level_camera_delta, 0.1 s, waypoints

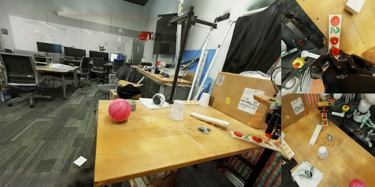R 670 266 465, 0 100 1, 35 -1 94, 36. Camera 330, 4 29 96, 99 -13 0

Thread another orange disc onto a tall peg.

R500523504499499500464
